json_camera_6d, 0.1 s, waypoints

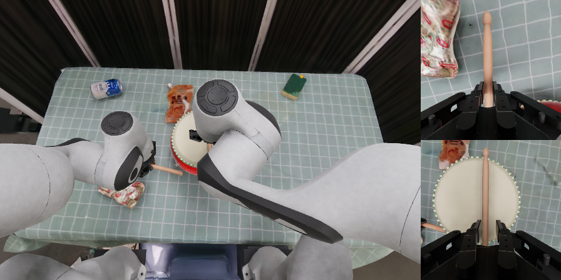R 7 -3 695, -1 21 98, 100 -6 2, 25. L -213 87 809, -2 38 92, 25 -89 38, 14. Camera 855, 1 -36 -93
{"right": {"position": [0.007, -0.003, 0.695], "rotation": [-0.059, -0.977, 0.207, 0.998, -0.055, 0.024], "gripper": 0.025}, "left": {"position": [-0.213, 0.087, 0.809], "rotation": [-0.968, -0.237, 0.081, 0.250, -0.892, 0.376], "gripper": 0.014}}

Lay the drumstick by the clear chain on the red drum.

{"right": {"position": [0.057, 0.032, 0.661], "rotation": [-0.054, -0.979, 0.195, 0.998, -0.048, 0.036], "gripper": 0.025}, "left": {"position": [-0.213, 0.071, 0.746], "rotation": [-0.905, -0.401, 0.145, 0.426, -0.841, 0.333], "gripper": 0.000}}
